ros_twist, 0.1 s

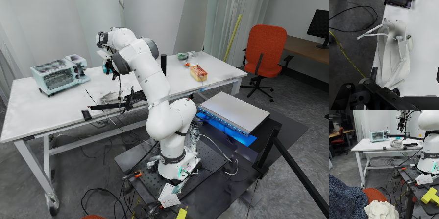R 751 -58 274, 10 29 -95, 99 2 11, 87. Camera -478 425 890, 64 -51 -58, -62 -78 0

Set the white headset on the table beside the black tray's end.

twist: {linear: {x: -0.010, y: -0.018, z: 0.050}, angular: {x: 0.00, y: 0.00, z: 0.00}}
gripper: {position: 0.088}
